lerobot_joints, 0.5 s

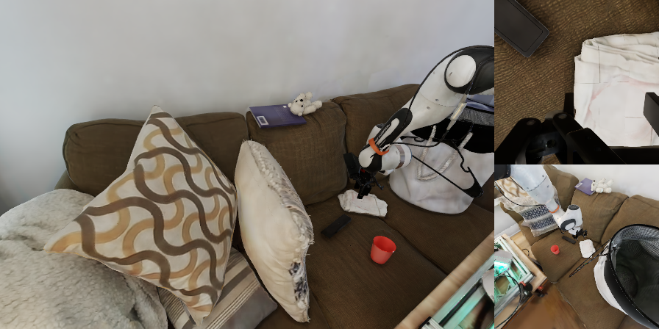R joints -19 59 -2 -106 -2 169 109, 555 -219 119, 5 -7 -100, 79 -61 8, 62. Camera 70 722 855, 69 -46 -56, -52 -85 6
{"j1.pos": -19.2, "j2.pos": 59.3, "j3.pos": -1.7, "j4.pos": -105.8, "j5.pos": -2.0, "j6.pos": 169.0, "j7.pos": 109.3, "grip.pos": 71}

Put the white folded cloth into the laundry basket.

{"j1.pos": -20.5, "j2.pos": 59.8, "j3.pos": -1.1, "j4.pos": -105.3, "j5.pos": -1.4, "j6.pos": 170.5, "j7.pos": 109.3, "grip.pos": 71}
